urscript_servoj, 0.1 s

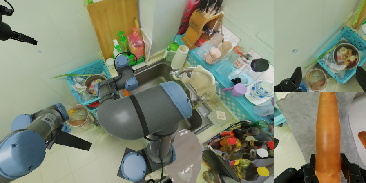R joints -49 -106 -119 -46 90 13, 457 -88 38, -1 0 -100, 45 -89 0, 42. L joints -44 -53 -110 -84 71 40, 369 373 430, 48 3 -88, 3 -100 -2, 87. Camera 26 -315 945, 43 14 -89, 31 -95 0
servoj([-0.8639, -1.8440, -2.0810, -0.7946, 1.5756, 0.2248]) # right
rq_move(134) # right
servoj([-0.7752, -0.9215, -1.9255, -1.4734, 1.2446, 0.6895]) # left
rq_move(2) # left

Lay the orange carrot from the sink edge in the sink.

servoj([-0.8643, -1.8223, -2.0701, -0.8217, 1.5758, 0.2246]) # right
rq_move(252) # right
